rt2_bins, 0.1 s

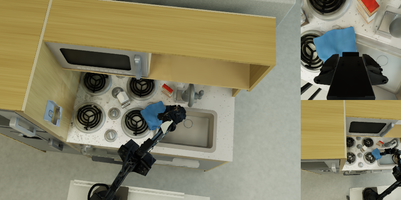R 373 -177 53, 20 25 -95, 35 -92 -17, 49. Camera 53 -149 1249, 30 4 -95, 14 -99 0

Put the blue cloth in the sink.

0 123 124 127 140 132 123 0
